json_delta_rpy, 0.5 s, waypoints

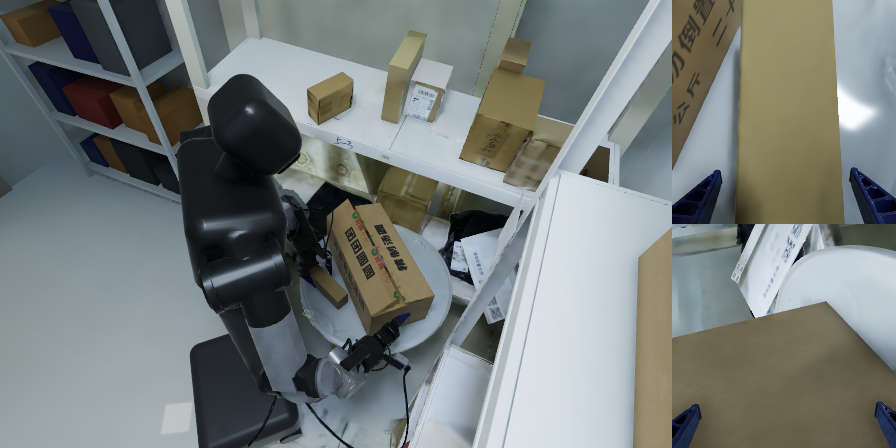R 403 -197 98, 89 32 -34, -36 1 -93, 103. L 219 86 49, 21 -53 -82, -93 -38 0, 81. Camera 17 -617 1228, 22 61 -76, 94 -34 0

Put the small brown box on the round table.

{"right": {"rotation": {"roll": 0.1, "pitch": 0.0, "yaw": 0.0}}, "left": {"position": {"x": -5.8, "y": 16.0, "z": 64.8}, "rotation": {"roll": 0.1, "pitch": 0.0, "yaw": 0.0}, "grip": 0.79}}
